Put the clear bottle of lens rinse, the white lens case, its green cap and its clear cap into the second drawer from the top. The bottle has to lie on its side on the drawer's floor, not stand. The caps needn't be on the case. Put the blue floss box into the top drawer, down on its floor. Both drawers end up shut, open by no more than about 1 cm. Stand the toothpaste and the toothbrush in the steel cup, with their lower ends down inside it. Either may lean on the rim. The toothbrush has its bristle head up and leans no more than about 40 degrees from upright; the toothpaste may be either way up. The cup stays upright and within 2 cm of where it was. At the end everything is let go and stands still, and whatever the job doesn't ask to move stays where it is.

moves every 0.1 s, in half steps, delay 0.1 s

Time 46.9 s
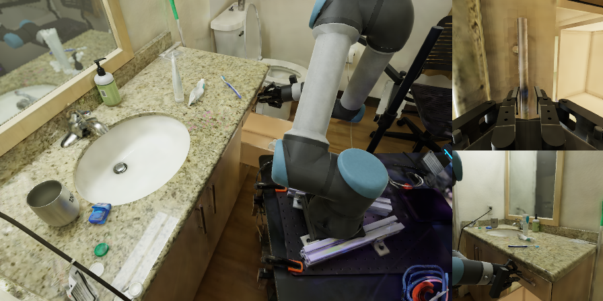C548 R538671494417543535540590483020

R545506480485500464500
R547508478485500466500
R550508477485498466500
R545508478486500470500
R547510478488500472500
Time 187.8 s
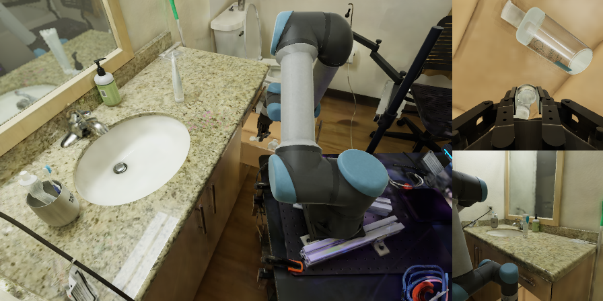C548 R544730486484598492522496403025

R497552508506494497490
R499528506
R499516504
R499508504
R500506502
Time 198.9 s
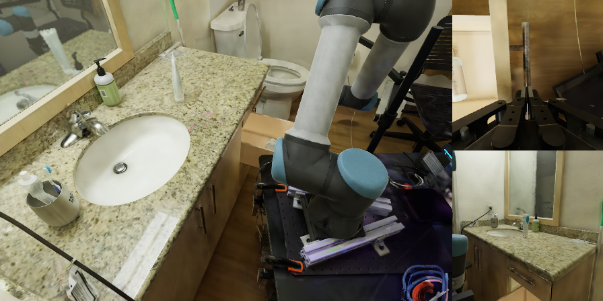C548 R605692466513599495592486462001

R451500521506500517499
R451500521508500517499
R451500521508500517499
R457500518506500515499
R457498520506500515499
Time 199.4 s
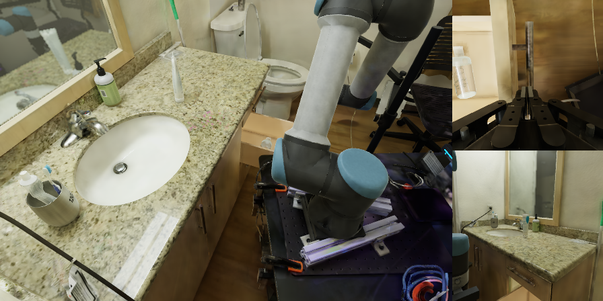C548 R598693469504600498592496462001

R457498520506500515499
R455498522506500517499
R453498522508500517499
R451498521507500519499
R457500518506500515499
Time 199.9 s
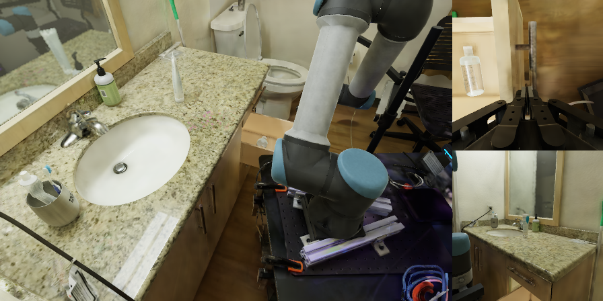C548 R591693471496600502592505461001

R457500518506500515499
R457502520506500515499
R455502520508498517499
R453502522508498517499
R451502521507498519499
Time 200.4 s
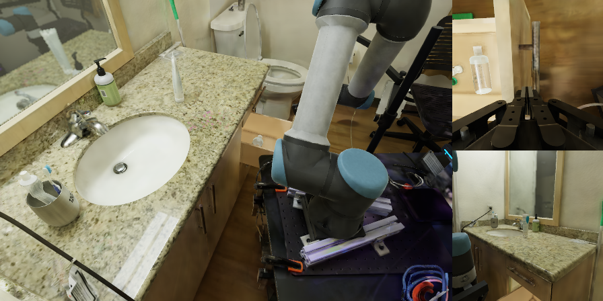C548 R585692474488599505591514462001

R457502518506500515499
R457502518506500517499
R457502520506500517499
R455504520508500517499
R453504522507500519499
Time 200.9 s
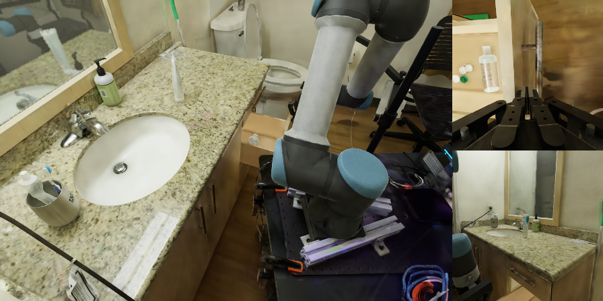C548 R579692476479597509590523462001

R451504521509500519499
R457502518508500517499
R457502518508500517499
R457502518507500519499
R455504520507500519499
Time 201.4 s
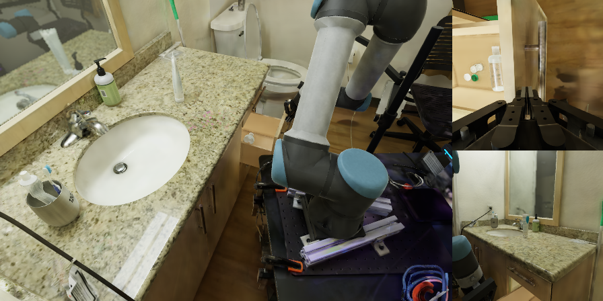C548 R573692479471595512587532463001

R451504521507500521499
R451504521509498521499
R459504519508498517499
R459504519507498519499
R459504519507500519499
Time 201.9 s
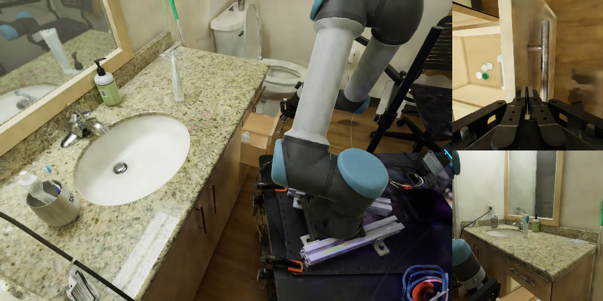C548 R567692482461591516584542465001

R455504520509500521499
R453504520509500523499
R453502520509500523499
R453502522509500523499
R453504522509500523499
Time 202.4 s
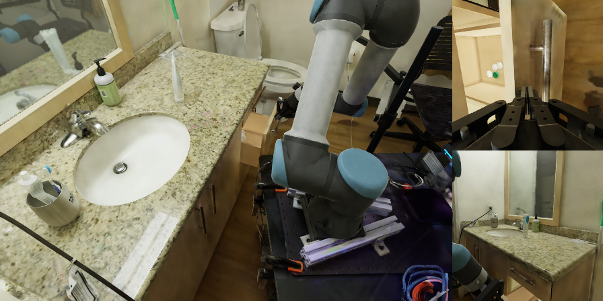C548 R560693484451585520578553467001

R451504521511500524499
R451504521511500524499
R451504521511500524499
R451504521509500523499
R451506521509500523499
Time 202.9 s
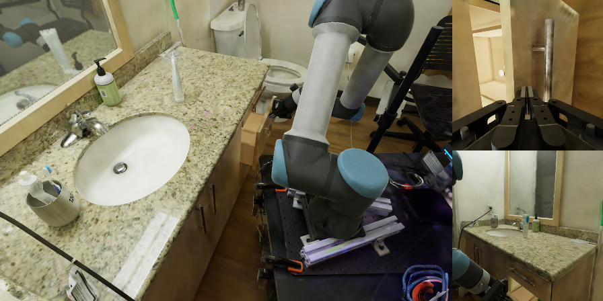C548 R553693487441577525571564470001

R451506521509498523499
R451506521511498526499
R453506520509498523499
R453506520509500523499
R453506520509500523499
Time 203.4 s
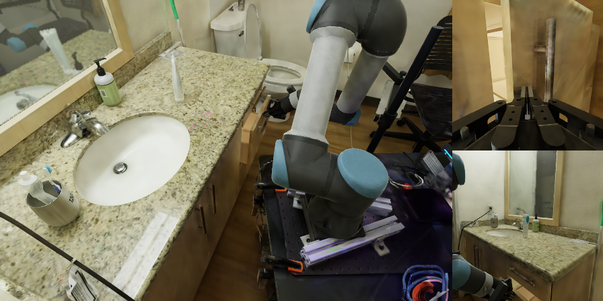C548 R546693490432568528563574474001

R453506520509500523499
R451506520511500524499
R453506518509500523499
R457504516509500521499
R460504515507500519499
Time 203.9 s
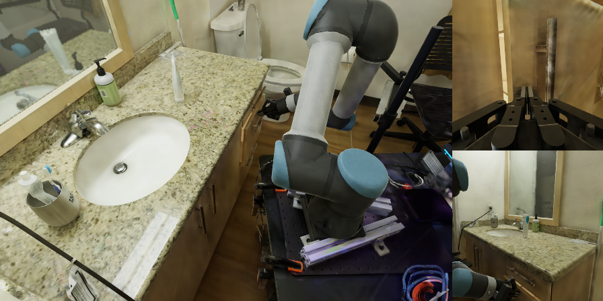C548 R539694493425558531553582478001

R466504513506500517499
R470504512506500515499
R477504509505500511499
R485504506503498506499
R498502500500498502499
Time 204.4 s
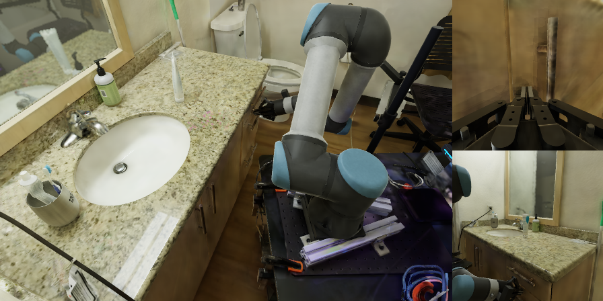C548 R535694495420550534546587481001

R509500495498498498499
R515498492497500494499
R521496491497500492499
R521496491497500492499
R521496491497500492499
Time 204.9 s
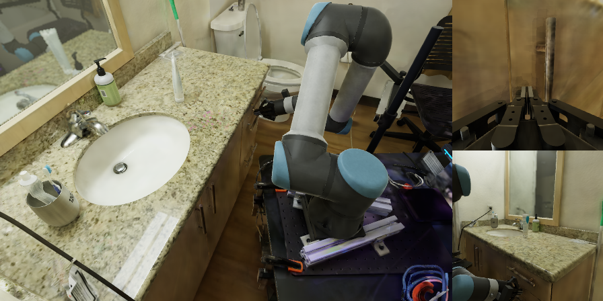C548 R536694494421551533547586481001

R521496491497500494499
R519498493495500493540
R519498493495500493540
R517500494495500493540
R517500494497500494540
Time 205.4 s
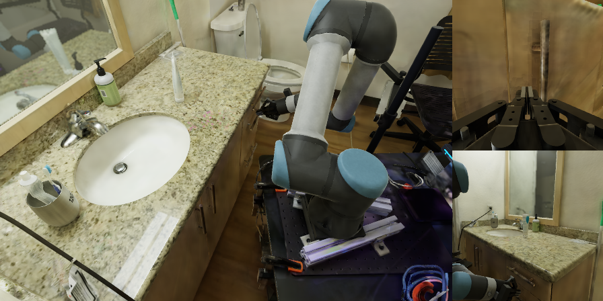C548 R538693493422554532550584479006

R515500494497500494535
R513500494497500494520
R513500496497500494505
R511502495499500494500
R511502495
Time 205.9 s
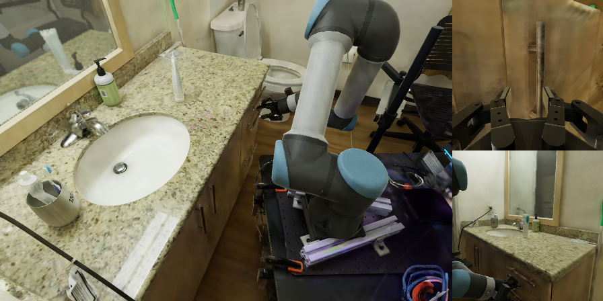C548 R540693493424557531553582478044

R511502495499500496500
R511502495
R508500497497500495500
R508500497
R508500497497500495500
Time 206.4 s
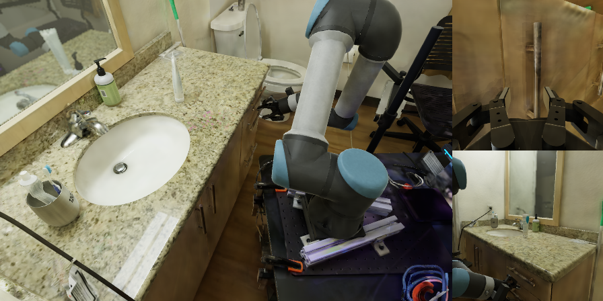C548 R542693492425559531554581477045

R509500495
R511502495499500494500
R509502495
R506502497
R506502499
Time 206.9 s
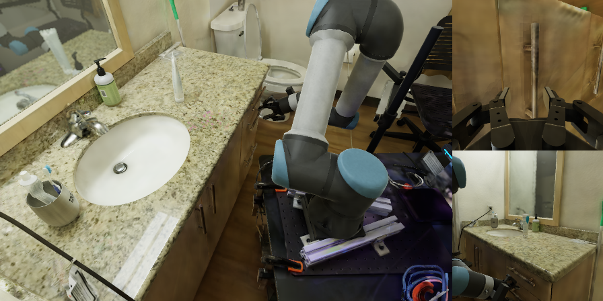C548 R543692492426560530556580477045

R504500499
hold
hold
hold
hold
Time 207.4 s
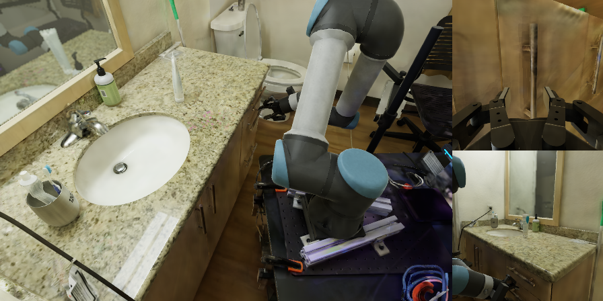C548 R543692491427561530557579477045

hold
hold
hold
hold
hold
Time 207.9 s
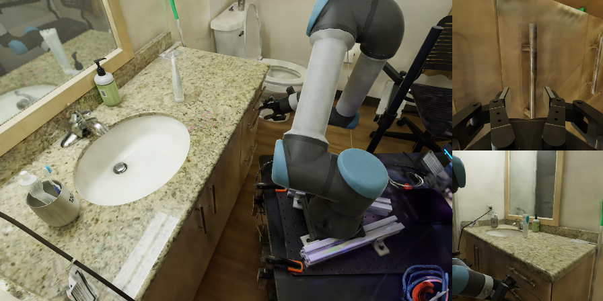C548 R543693491427562530557579477045

hold
hold
hold
hold
hold
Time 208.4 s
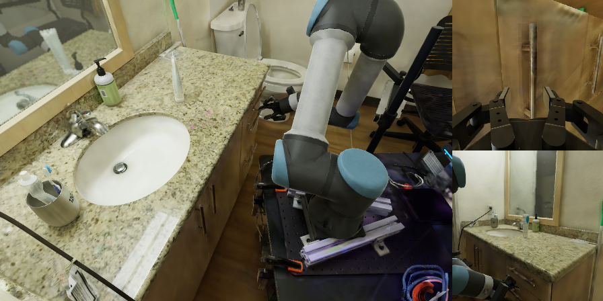C548 R543693491427562530557579477045

done
